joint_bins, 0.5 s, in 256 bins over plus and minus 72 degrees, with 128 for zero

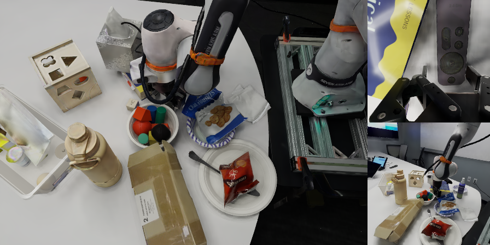R joints 9 25 -1 -140 5 166 -58, 471 57 15, 0 0 -100, -87 50 0, 66. Camera 384 514 776, 3 -46 -89, -100 -7 1

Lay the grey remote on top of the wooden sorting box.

128 128 128 128 128 128 128 189
